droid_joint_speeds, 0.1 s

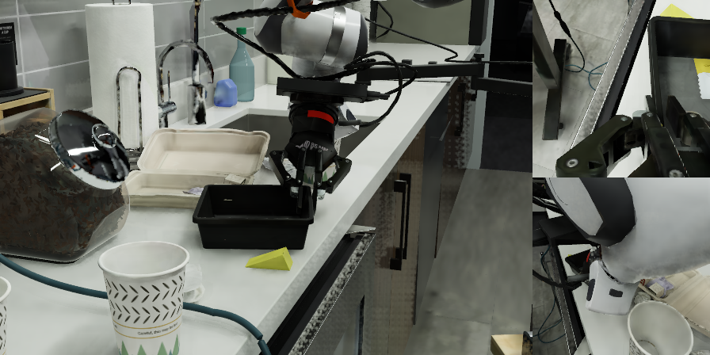R joints -41 47 -29 -80 42 78 12, 433 358 39, -72 11 -69, 6 99 9, 18. Camera -614 445 385, 96 -2 -28, -2 -100 0

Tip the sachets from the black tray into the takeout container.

[0.00, 0.00, -0.01, 0.00, 0.01, 0.00, 0.00, 1.00]
